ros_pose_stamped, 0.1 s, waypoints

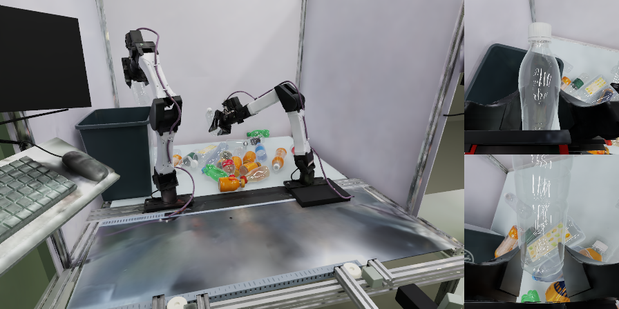R 407 46 185, 74 52 -43, 28 -82 -50, 55. L 245 398 471, 87 25 -42, 27 -96 -2, 51. Camera -994 251 608, 91 -19 -37, -22 -98 -2
right_pose: {position: {x: 0.4067, y: 0.0464, z: 0.1851}, orientation: {x: -0.845, y: -0.011, z: -0.443, w: 0.299}}
right_gripper: {position: 0.0550}
left_pose: {position: {x: 0.2451, y: 0.3978, z: 0.4709}, orientation: {x: -0.835, y: -0.108, z: -0.533, w: 0.079}}
left_gripper: {position: 0.0510}

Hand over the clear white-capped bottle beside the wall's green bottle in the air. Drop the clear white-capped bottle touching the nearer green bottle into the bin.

right_pose: {position: {x: 0.3761, y: 0.0909, z: 0.2336}, orientation: {x: -0.786, y: -0.062, z: -0.476, w: 0.390}}
right_gripper: {position: 0.0151}
left_pose: {position: {x: 0.2475, y: 0.4379, z: 0.4388}, orientation: {x: -0.856, y: -0.130, z: -0.486, w: 0.117}}
left_gripper: {position: 0.0108}
